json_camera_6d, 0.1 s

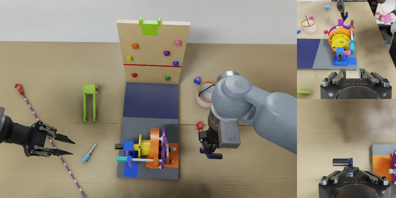R 191 173 805, -1 60 80, -100 -5 2, 7. L -221 139 704, 71 36 61, -5 88 -47, 30. Camera 913, 0 -45 -90
{"right": {"position": [0.191, 0.173, 0.805], "rotation": [-0.054, 0.796, -0.603, -0.998, -0.050, 0.024], "gripper": 0.007}, "left": {"position": [-0.221, 0.139, 0.704], "rotation": [0.706, -0.303, -0.640, -0.046, 0.882, -0.469], "gripper": 0.030}}

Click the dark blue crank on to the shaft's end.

{"right": {"position": [0.133, 0.166, 0.800], "rotation": [-0.046, 0.711, -0.702, -0.999, -0.041, 0.024], "gripper": 0.000}, "left": {"position": [-0.221, 0.139, 0.704], "rotation": [0.706, -0.303, -0.640, -0.046, 0.882, -0.469], "gripper": 0.030}}
